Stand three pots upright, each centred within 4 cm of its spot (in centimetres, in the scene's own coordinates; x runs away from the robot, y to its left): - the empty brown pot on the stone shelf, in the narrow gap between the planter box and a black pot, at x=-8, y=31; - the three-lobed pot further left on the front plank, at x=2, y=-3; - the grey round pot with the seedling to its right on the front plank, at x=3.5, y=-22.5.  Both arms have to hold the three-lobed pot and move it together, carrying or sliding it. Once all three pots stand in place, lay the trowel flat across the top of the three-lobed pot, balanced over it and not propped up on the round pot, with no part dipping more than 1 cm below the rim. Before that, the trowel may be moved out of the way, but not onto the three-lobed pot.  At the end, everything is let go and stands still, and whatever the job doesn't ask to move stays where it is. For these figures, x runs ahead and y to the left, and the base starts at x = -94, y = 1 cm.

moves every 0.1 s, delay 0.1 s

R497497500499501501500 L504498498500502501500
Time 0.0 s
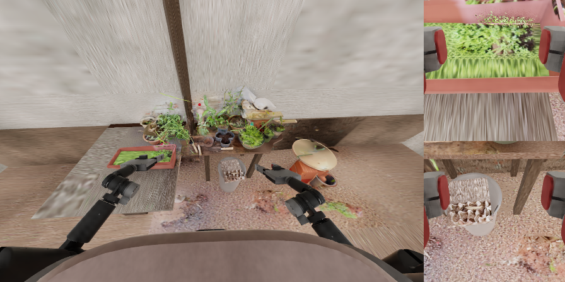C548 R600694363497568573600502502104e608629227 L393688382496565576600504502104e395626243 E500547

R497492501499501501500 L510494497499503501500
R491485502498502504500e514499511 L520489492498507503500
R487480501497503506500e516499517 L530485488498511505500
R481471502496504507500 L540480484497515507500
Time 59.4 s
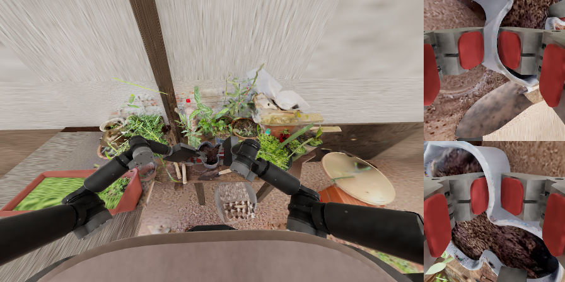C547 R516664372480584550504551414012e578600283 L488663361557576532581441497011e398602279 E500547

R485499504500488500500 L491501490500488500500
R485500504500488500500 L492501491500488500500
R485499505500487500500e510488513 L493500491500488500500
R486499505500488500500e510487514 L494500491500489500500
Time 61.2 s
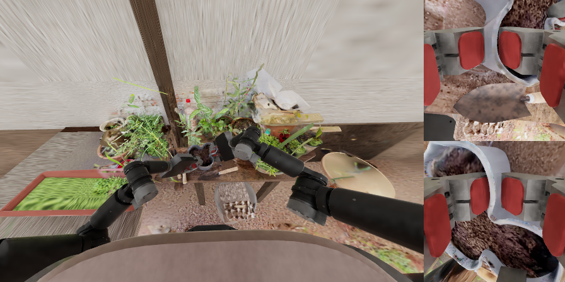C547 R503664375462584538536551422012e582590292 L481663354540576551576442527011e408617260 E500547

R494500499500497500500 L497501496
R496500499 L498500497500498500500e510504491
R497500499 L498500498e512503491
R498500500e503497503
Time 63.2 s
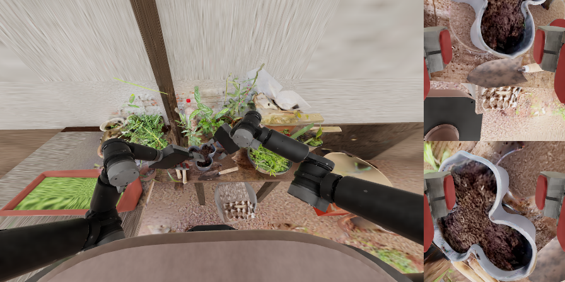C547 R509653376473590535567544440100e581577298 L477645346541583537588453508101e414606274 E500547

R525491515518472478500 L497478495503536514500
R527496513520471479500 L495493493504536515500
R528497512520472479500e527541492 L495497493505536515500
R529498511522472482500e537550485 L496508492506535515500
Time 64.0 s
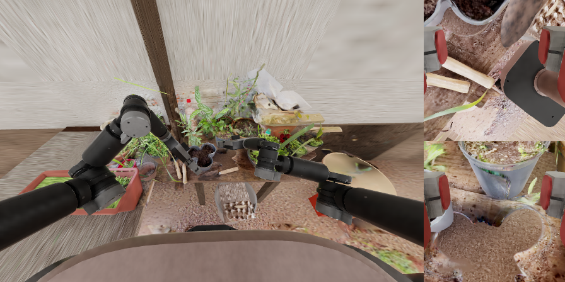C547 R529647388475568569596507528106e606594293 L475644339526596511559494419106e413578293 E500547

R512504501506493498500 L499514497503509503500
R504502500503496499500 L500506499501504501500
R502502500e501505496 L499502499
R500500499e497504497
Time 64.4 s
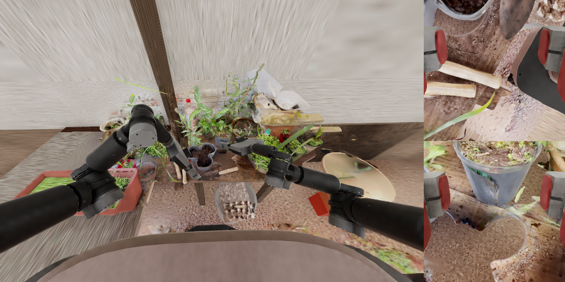C547 R533648390470562572592501538106e615601287 L475650338523597512548499412106e412581293 E500547

hold
hold
hold
R499505503
R497509507
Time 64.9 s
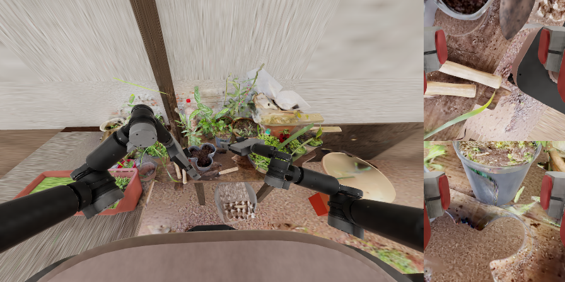C547 R533648390469562572592501538106e615602286 L475650338523597512548499412106e412581293 E500547

R496518514e480512493
R493525520500501500500e472515491
R491528520
R492525520
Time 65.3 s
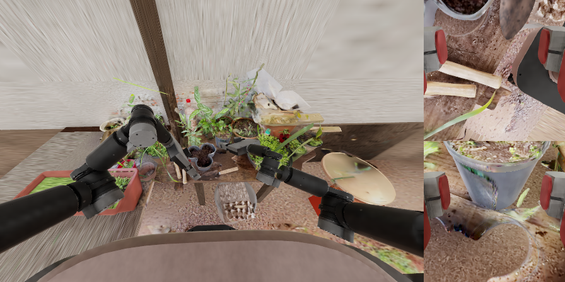C547 R530654395470562573592501538105e608605284 L475649338523597512548499412106e412581293 E500547

R494522520e475501500
R494520519e473500500
R493516513
R496511509
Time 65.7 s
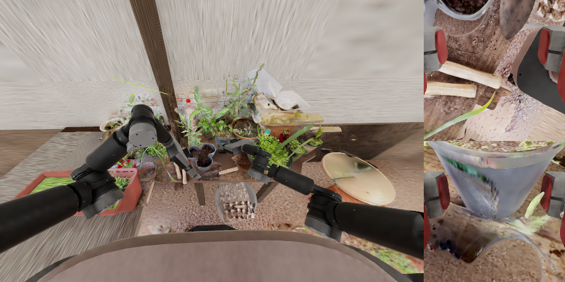C547 R527665404470562573593501538106e599605284 L475649338523597512548499412106e412581293 E500547

R498507508
R498506507
R498506507
R500500500
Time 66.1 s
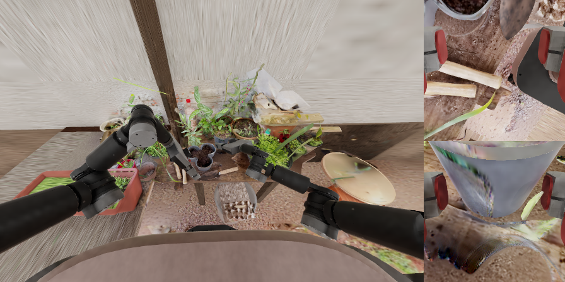C547 R525667406469562572593501538106e596604285 L475649338523597512548499412106e412581293 E500547

R500500500
R499502503
R501502502
hold
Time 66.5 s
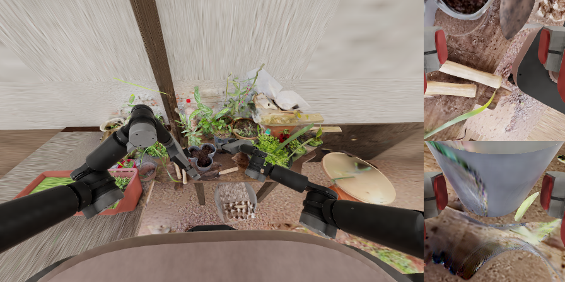C547 R525668407470562573593501538106e595603285 L475649338523597512548499412106e412581293 E500547

R499501502
R499502504
R499503505
R499503506
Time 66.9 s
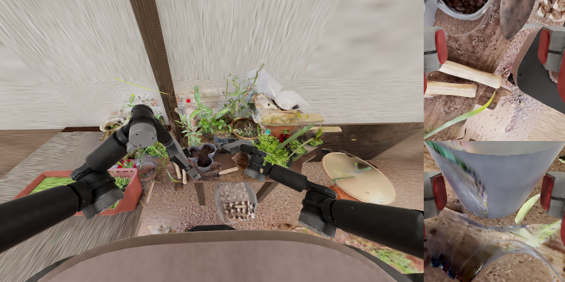C547 R525669408470562573593501538106e594603286 L475649338523597512548499412106e412581293 E500547

R499502505
R499502503
R500501501500500500490
R501500500500500500490
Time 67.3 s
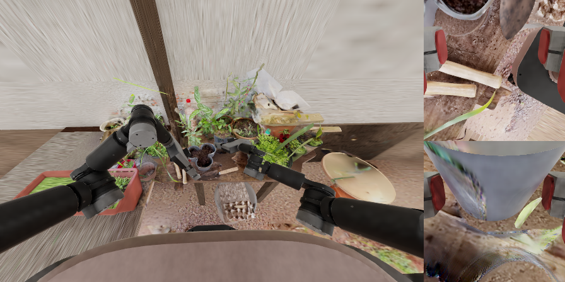C547 R524669410470562573593501538105e592601287 L475649338523597512548499412106e412581293 E500547

R501500500500500500492
R500500500500500500493
R499500500500500500487
R500500500500500500487
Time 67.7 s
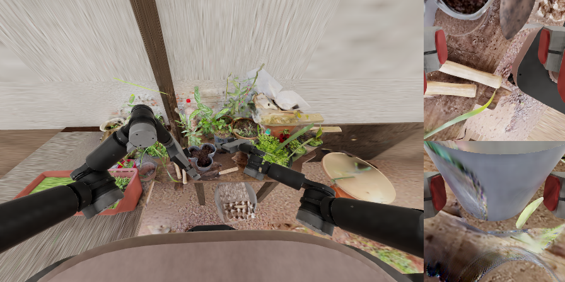C547 R524670410470562573593501537103e592602287 L475649338523597512548499412106e412581293 E500547

R500500500500500500487
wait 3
R500495500502499500490
R500491499503499501490
R500487499505500502490
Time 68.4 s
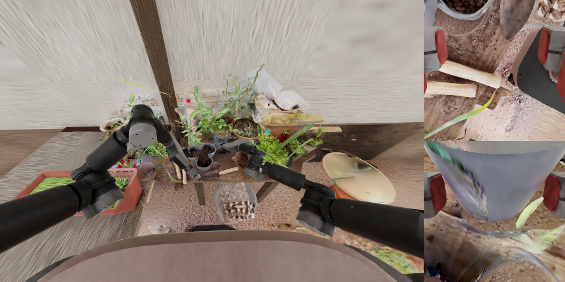C547 R524668410469561573592501538103e593603286 L475649338523597512548499412106e412581293 E500547

R500485499506500502490
R502488493504503501490
R505492488503505501490
R506497480502508501490
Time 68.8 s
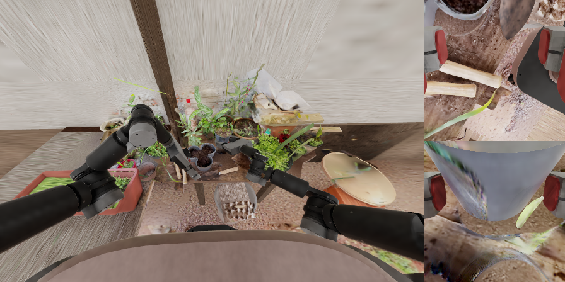C547 R526663408471555578593500536103e595608281 L475649338523597512548499412106e412581293 E500547

R508500475500510501490
R507502472500511501490
R506500473500511501490
R506501473500510500490
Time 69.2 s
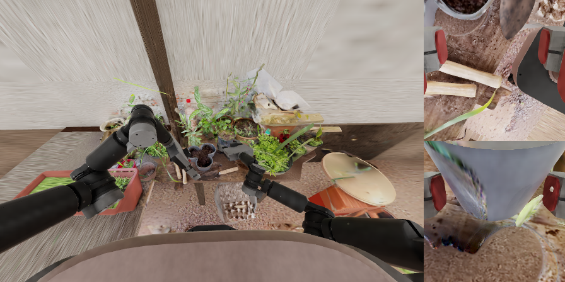C547 R530663398483554582598500521103e591614271 L475649338523597512548499412106e412581293 E500547

R506501473500510500490
R506501473500509501490
R505501472499506501490
R506501471498503500490
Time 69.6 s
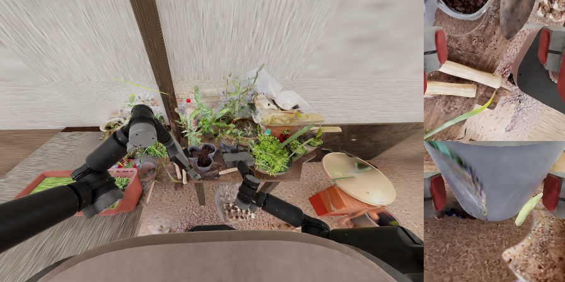C547 R534663387494554584600500507102e586618262 L475649338523597512548499412106e412581293 E500547

R506501470e498510472
R505501473499500501490e498509471
R506503474498500501490
R504503483
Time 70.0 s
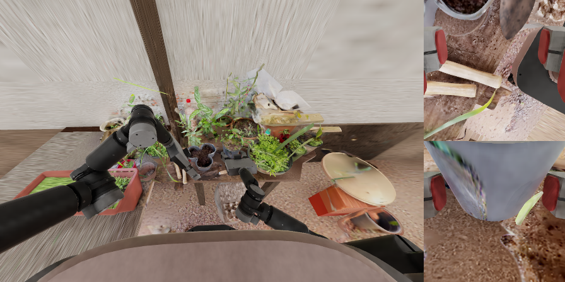C547 R537663375495556583600500506102e585621252 L475649338523597512548499412106e412581293 E500547

R502504490498500500490
R502506493
R502505495e496501490
R501503497e495501492
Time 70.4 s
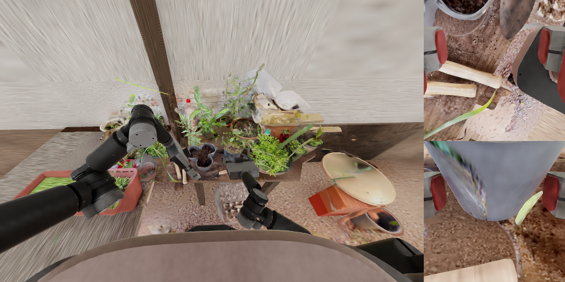C547 R538665371495558581600500506101e586622248 L475649338523597512548499412106e412581293 E500547

R500502498
hold
hold
R500500500499500500514
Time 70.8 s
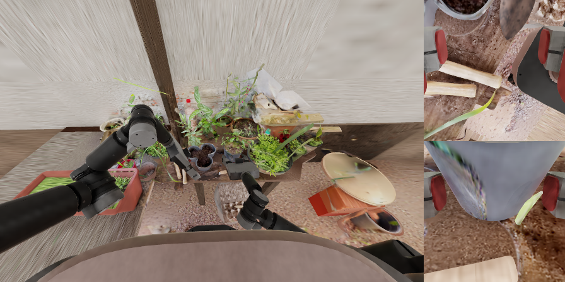C547 R538665371495558582600500506101e585623246 L475649338523597512548499412106e412581293 E500547

R500499500499500500513
R500497497500500500513
R500496494
R498490484497501501500
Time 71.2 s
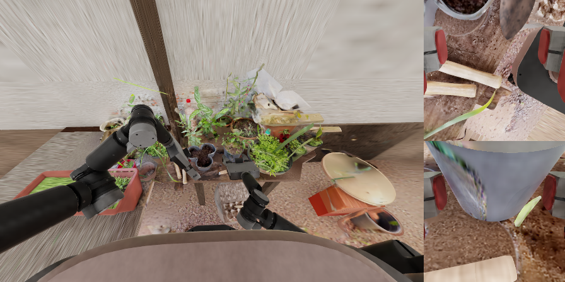C547 R538664370495558581600500506106e585622246 L475649338523597512548499412106e412581293 E500547

R497484476496501501500
R495476476495499501500
R494472478493497501500e476493498
R490458484491494501500e468485520
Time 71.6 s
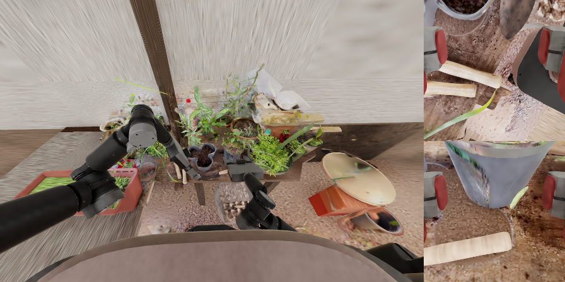C547 R539656361495563578600499507106e579621244 L475649338523597512548499412106e412581293 E500547

R488447488489490500500
R490463496494493501500e483482536 Le500500500
R491469497495495502500
R496482496496496499500e495486527 Le500500500
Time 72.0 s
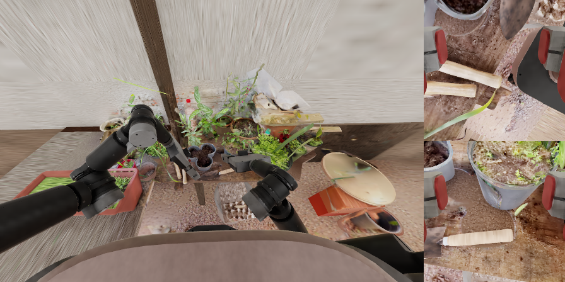C547 R535641357488571570599501516106e569615254 L475649338523597512548499412106e412581293 E500547

R495489501e505495518 Le500500500
R497482497496496499500
R496482497496496500500e495483525 Le500500500
R493483500498497502500e501487522
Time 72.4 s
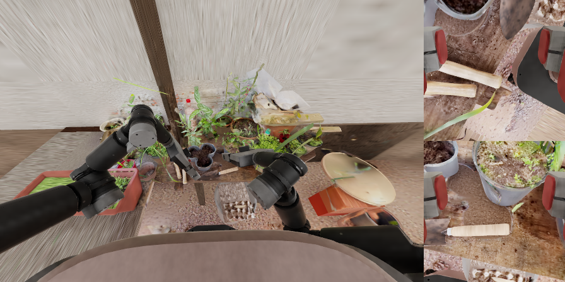C547 R534634355486575564598500521106e567608265 L475650338523597512548499412106e412581293 E500547

R498487497497497499500
R497490499
R497497500e502498505
Re504501503
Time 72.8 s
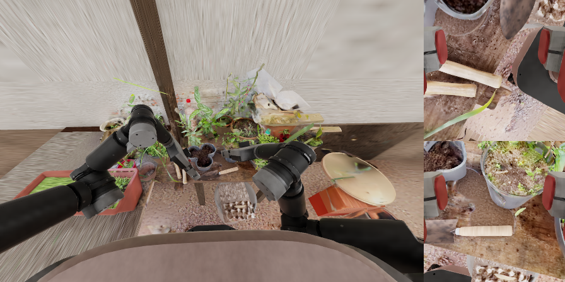C547 R533629355484577562597501523106e566604271 L475650338523597512548499412106e412581293 E500547

hold
R499500498
R499500498
hold
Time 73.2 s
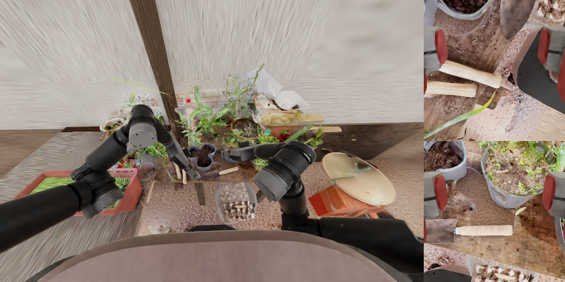C547 R533630355484577562597501524106e566604271 L475650338523597512548499412106e412581293 E500547

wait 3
B501497494
B502494488
B502492483
B503490481
B503489479
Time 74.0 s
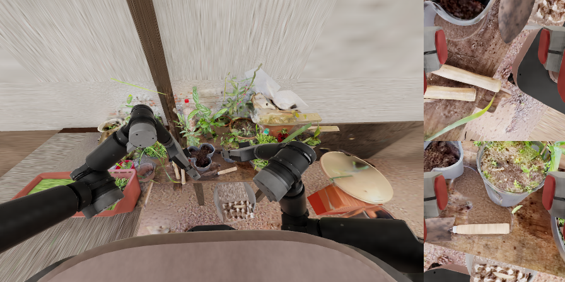C547 R531632354485577562597501522106e562606270 L472652339523597511547499412106e409583294 E500547

B503489479
B503488479
B503489479
B503489479
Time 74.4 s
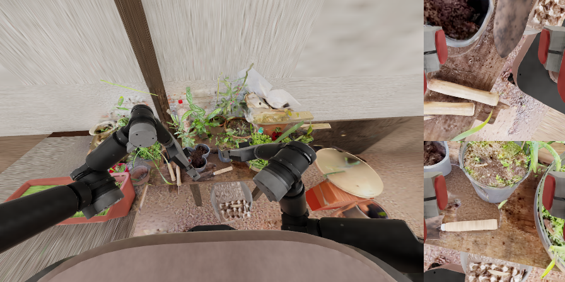C547 R531627353485577562597501523106e564602269 L473647337523597512547499412106e410579292 E500547

B503489478
B503489478
B503488478
B504489479
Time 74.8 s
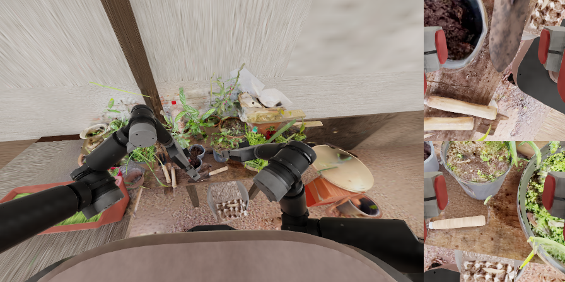C547 R534630356485577562597501523106e566605273 L475650340523597512548499412106e412582295 E500547

B504489479
B504489479
B503489479
B503489479
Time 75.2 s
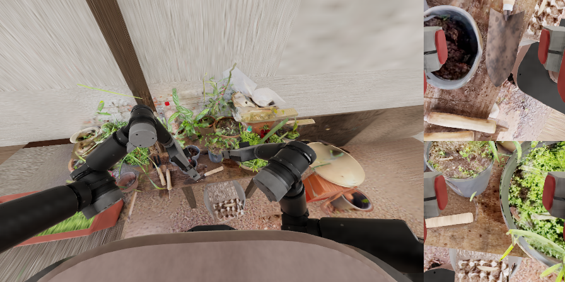C546 R529631355484577562597501523106e562605272 L471651339523597512548499412106e408582294 E500547

B503489478
B503489478
B503489478
B503489478
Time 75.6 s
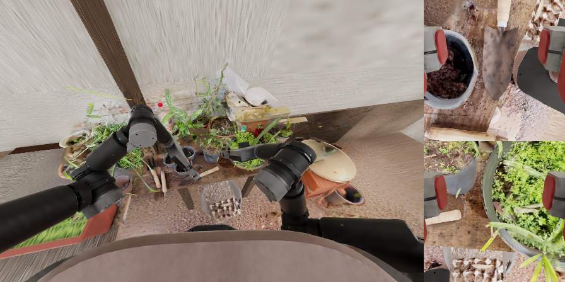C547 R531631353486577562598501521106e562605269 L472651338523597511546499411106e408582295 E500547

B503489479
B504489479
B504489479
B504489479
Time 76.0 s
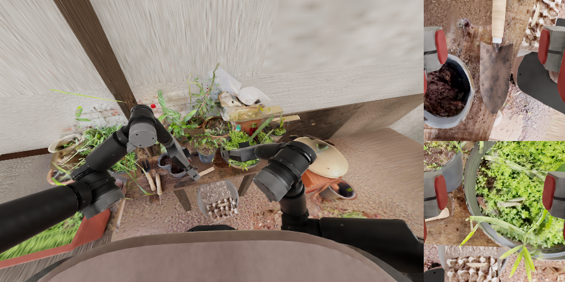C546 R530629355485577562598501522106e562604271 L472649340523597511546499411106e408581295 E500547

B503489479
B503492484
B502495490
B501497495
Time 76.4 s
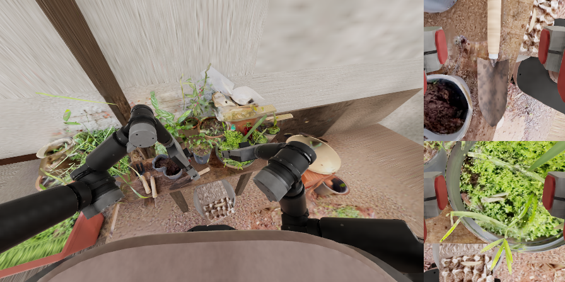C546 R531631355485577562597501522106e563605271 L473651339523597511547499412106e409582295 E500547

hold
hold
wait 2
L501506501501500500460
L502512501501501500460
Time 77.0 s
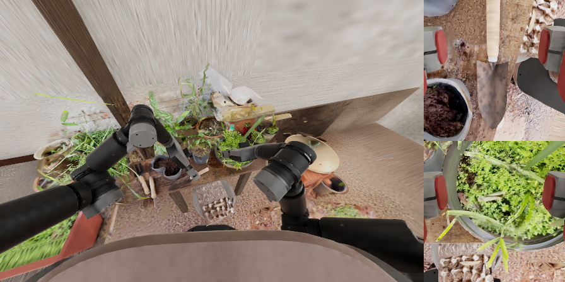C546 R531631355485577562597501523106e563605271 L472651339523597512547499412082e409583294 E500547

L503524501500501501481
L505532501500501501474
L504531500500501500511
L503526500e506517490
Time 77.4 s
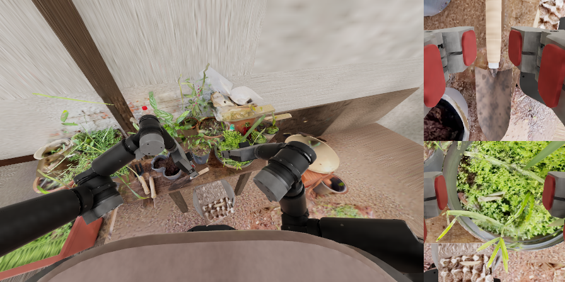C546 R531631355485577562597501523106e563605271 L474661340523597512546500411039e409587292 E500547

L502523501500500500505e508515490
L504522500
L502516500
L501509499
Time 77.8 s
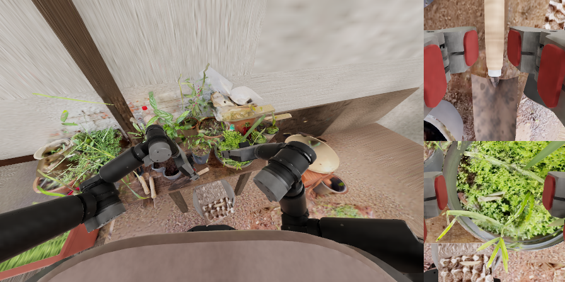C546 R531631355485577562597501523106e563605271 L475670340523597512546501411040e410592289 E500547

L500505500500500500493
L500503500500500500494
L500502500500500500496e506503497
L500501500500500500487e506503497
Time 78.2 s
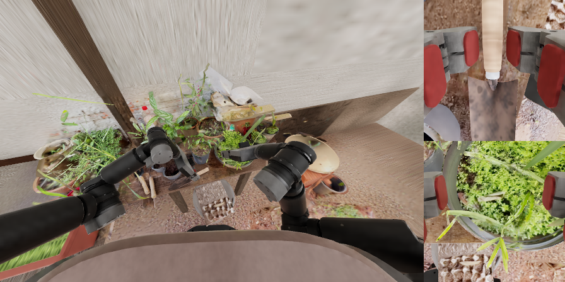C546 R531631355485577562597501523106e563605271 L475672340523597512546501411029e411593289 E500547

L501501499499500500491
L501501500500500500490
hold
L500500499500500500506
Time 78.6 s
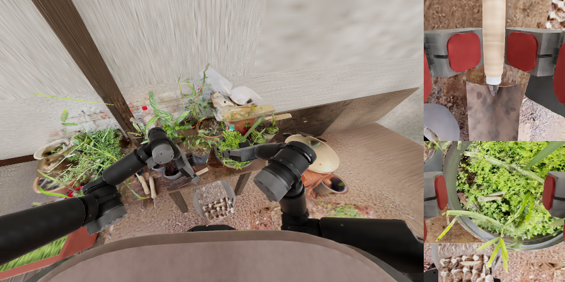C546 R531631355485577562597501523106e563605271 L475673340523597512546500411008e412594288 E500547

hold
hold
hold
hold
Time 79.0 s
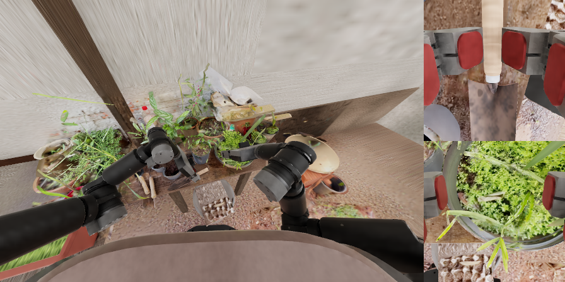C546 R531631355485577562597501523106e563605271 L475672340523597512545501411011e412594288 E500547

hold
hold
hold
hold
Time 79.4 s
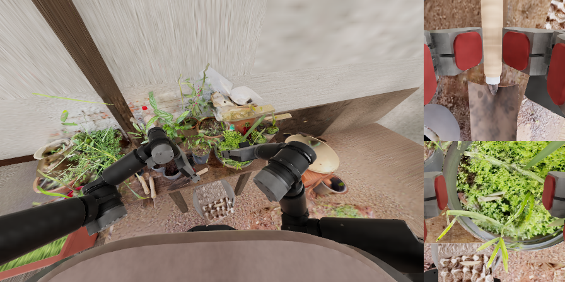C546 R531631355485577562597501523106e563605271 L475672340523597512545501411011e412594288 E500547

hold
hold
hold
hold
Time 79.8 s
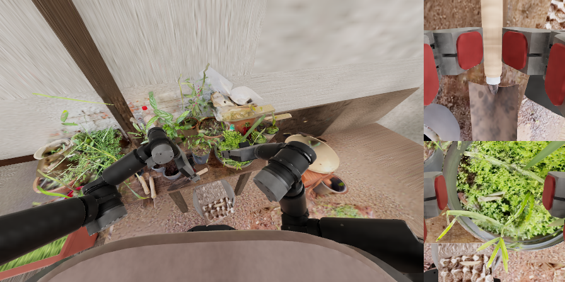C546 R531631355485577562597501523106e563605271 L475672340523597512545501411011e412594288 E500547

hold
hold
hold
hold
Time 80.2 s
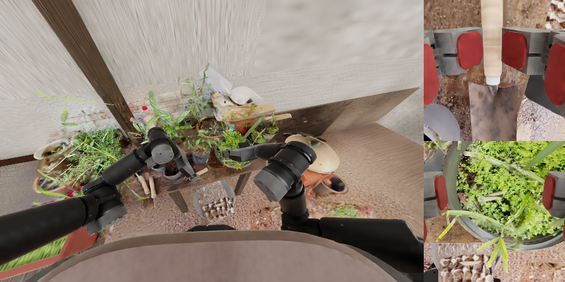C546 R531631355485577562597501523106e563605271 L475672340523597512545501411011e412594288 E500547

hold
hold
hold
hold
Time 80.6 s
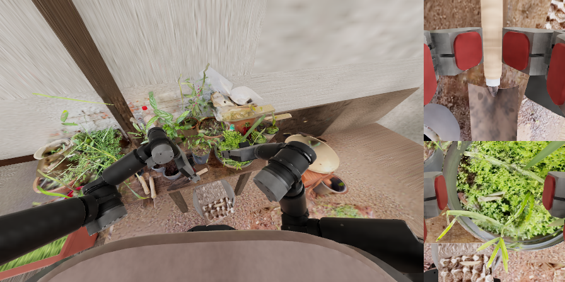C546 R531631355485577562597501523106e563605271 L475672340523597512545501411009e412594288 E500547

hold
hold
hold
hold
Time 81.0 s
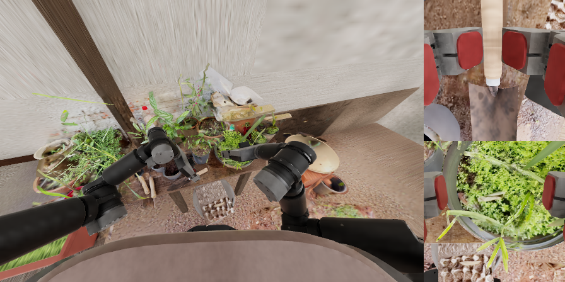C546 R531631355485577562597501523106e563605271 L475672340523597512546501411011e412594288 E500547

hold
hold
hold
hold
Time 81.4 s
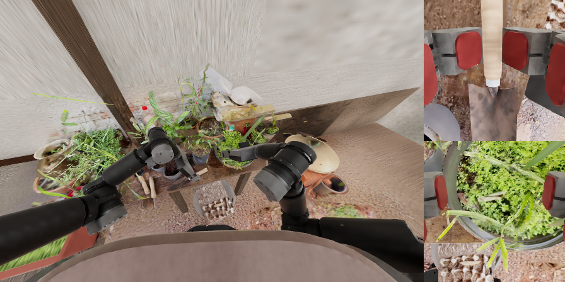C546 R531631355485577562597501523106e563605271 L475672340523597512546501411011e412594288 E500547

hold
hold
hold
hold
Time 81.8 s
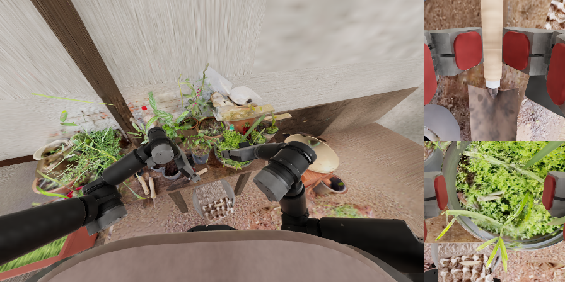C546 R531631355485577562597501523106e563605271 L475672340523597512546501411011e412594288 E500547

hold
hold
hold
hold
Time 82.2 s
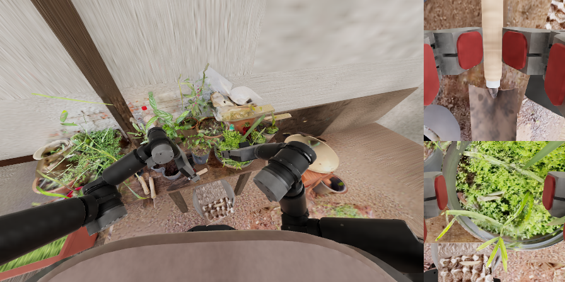C546 R531631355485577562597501523106e563605271 L475672340523597512546501411011e412594288 E500547

hold
hold
hold
hold
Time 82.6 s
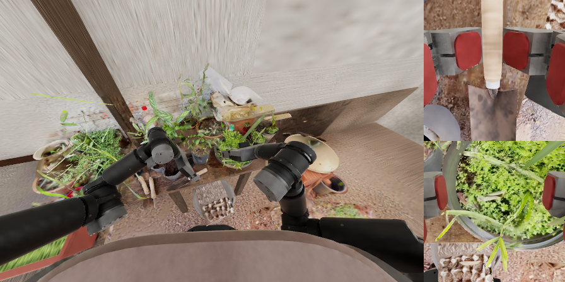C546 R531631355485577562597501523106e563605271 L475672340523597512546501411011e412594288 E500547

hold
hold
hold
hold
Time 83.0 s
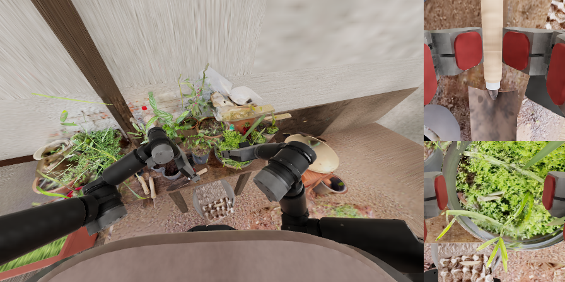C546 R531631355485577562597501523106e563605271 L475672340523597512546501411011e412594288 E500547

hold
hold
hold
hold
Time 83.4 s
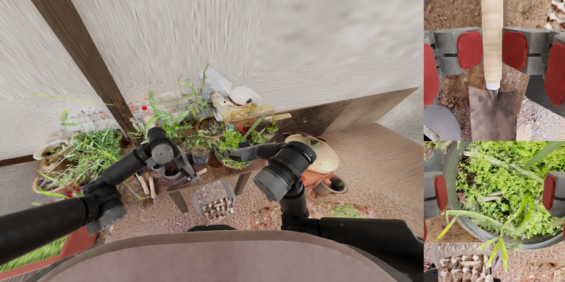C546 R531631355485577562597501523106e563605271 L475672340523597513546501411011e412594288 E500547

hold
hold
hold
hold
